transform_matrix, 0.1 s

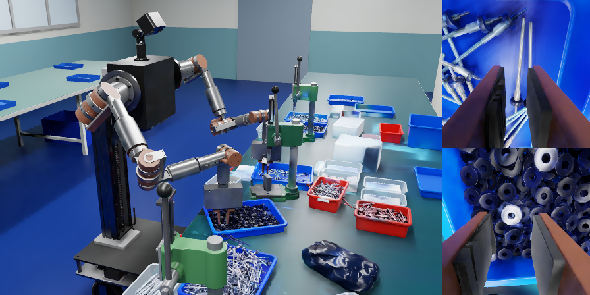R 456 -318 60, 0 1 -100, 89 45 0, 23. L 491 205 64, -1 2 -100, -99 -12 1, 13. Camera 941 -1677 885, -32 88 -34, 94 34 0
right matrix: -0.448 0.894 -0.003 0.456 0.894 0.448 0.007 -0.318 0.008 0.000 -1.000 0.060; gripper: 0.023
left matrix: 0.122 -0.992 -0.012 0.491 -0.992 -0.122 0.022 0.205 -0.023 0.009 -1.000 0.064; gripper: 0.013

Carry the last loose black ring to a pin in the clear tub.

right matrix: -0.448 0.894 -0.003 0.456 0.894 0.448 0.007 -0.318 0.008 0.001 -1.000 0.060
left matrix: 0.076 -0.997 -0.012 0.473 -0.997 -0.077 0.015 0.184 -0.016 0.010 -1.000 0.092; gripper: 0.011
